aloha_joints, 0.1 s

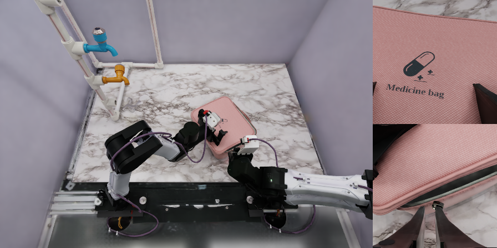R joints 72 47 17 -14 56 48, 174 -149 95, 90 14 -41, 9 -99 -14, 11. L joints -55 112 45 64 -1 0, 298 -106 112, 58 -81 -7, -81 -59 0, 89. Camera -110 44 852, 49 -1 -87, -1 -100 0
[-0.959, 1.962, 0.778, 1.120, -0.013, 0.001, 0.99, 1.261, 0.817, 0.288, -0.252, 0.971, 0.833, 0.13]

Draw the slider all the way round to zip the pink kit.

[-0.964, 1.967, 0.775, 1.051, -0.026, -0.001, 1.00, 1.162, 0.688, 0.243, -0.201, 0.762, 0.642, 0.09]
